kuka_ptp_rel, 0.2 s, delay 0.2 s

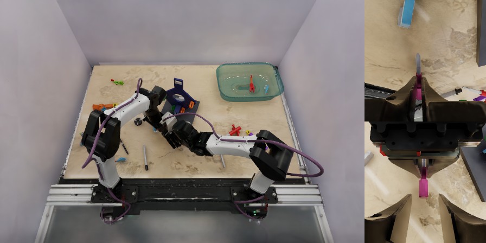R joints 60 96 53 7 12 3, 249 60 85, 56 58 -59, 75 -66 6, 43. L joints -28 107 80 -60 7 -76, 280 95 70, -4 -13 -99, 75 -66 6, 8. Camera -155 12 954, 48 0 -87, 0 -100 0

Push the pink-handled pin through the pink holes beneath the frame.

R: PTP_REL {A1 -0.25, A2 1.33, A3 0.69, A4 0.75, A5 -0.21, A6 -0.16}
R: GRIP(42.9)
L: GRIP(0.0)
